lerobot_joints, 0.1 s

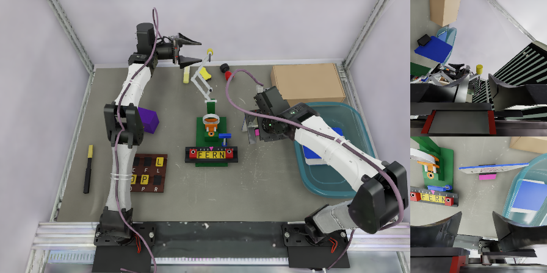R joints 32 81 69 -49 13 20, 284 -156 161, 50 7 -86, 15 -99 1, 83. L joints -7 153 147 -8 78 -106, 559 63 268, 9 -99 -5, 51 0 86, 51. Camera -167 8 959, 49 4 -87, 1 -100 -4
{"right_j1.pos": 32.3, "right_j2.pos": 80.7, "right_j3.pos": 68.9, "right_j4.pos": -49.4, "right_j5.pos": 12.7, "right_j6.pos": 20.4, "right_grip.pos": 91, "left_j1.pos": -6.9, "left_j2.pos": 152.5, "left_j3.pos": 147.1, "left_j4.pos": -8.4, "left_j5.pos": 77.6, "left_j6.pos": -106.4, "left_grip.pos": 56}

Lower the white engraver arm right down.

{"right_j1.pos": 16.4, "right_j2.pos": 64.0, "right_j3.pos": 58.8, "right_j4.pos": -43.2, "right_j5.pos": -2.5, "right_j6.pos": -3.6, "right_grip.pos": 96, "left_j1.pos": -7.1, "left_j2.pos": 153.5, "left_j3.pos": 149.2, "left_j4.pos": -6.8, "left_j5.pos": 80.0, "left_j6.pos": -109.3, "left_grip.pos": 55}
